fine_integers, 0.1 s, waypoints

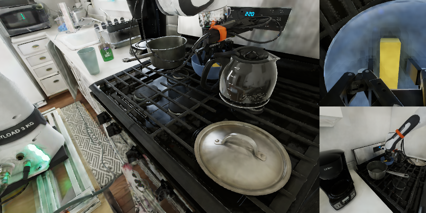R 652 -149 57, 11 -6 -99, -87 47 -12, 55. Camera 130 -511 367, 43 66 -62, 78 -62 -13
65215,-14882,5661,-15734,26425,-1597,5540

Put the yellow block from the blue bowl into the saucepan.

65208,-14774,5670,-15750,26411,-1572,5457
